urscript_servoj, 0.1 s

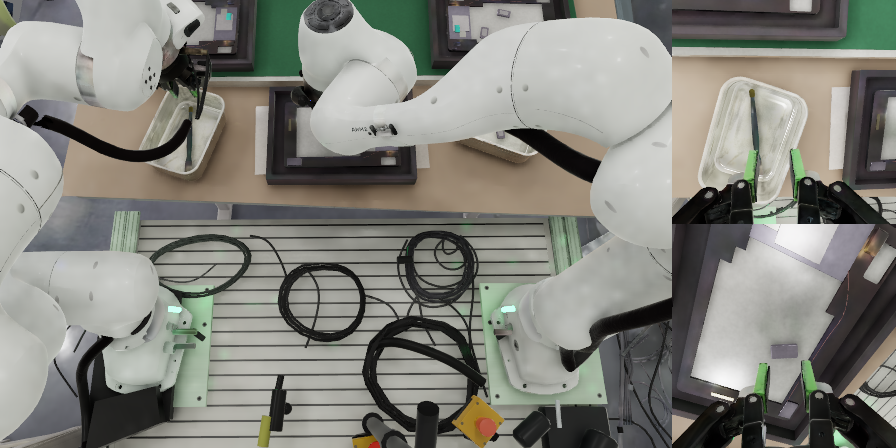R joints 27 6 25 -126 -4 131 119, 336 18 67, 0 0 -100, -89 -45 0, 26. L joints 0 -36 -19 -153 -11 128 -11, 378 286 159, 17 0 -99, 1 -100 0, 27. Camera -144 10 973, 31 0 -95, 0 -100 0
servoj([0.4696, 0.1066, 0.4386, -2.1905, -0.0653, 2.2887, 2.0766]) # right
rq_move(172) # right
servoj([-0.0014, -0.6283, -0.3389, -2.6775, -0.1866, 2.2425, -0.1911]) # left
rq_move(170) # left

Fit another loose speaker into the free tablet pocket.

servoj([0.4700, 0.1186, 0.4376, -2.1902, -0.0788, 2.2944, 2.0851]) # right
rq_move(132) # right
rq_move(171) # left
